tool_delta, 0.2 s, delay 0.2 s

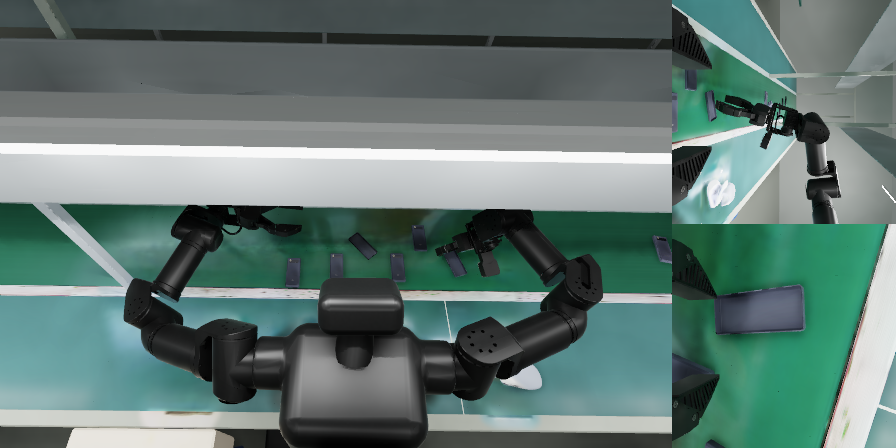R 417 1151 663, -10 94 32, -96 -1 -28, 71. L -91 918 638, 99 12 0, 0 0 -100, 72. Camera 1219, 1 83 56, 100 -1 0

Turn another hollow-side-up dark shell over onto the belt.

R503475496501499499501 L500500500500500500501
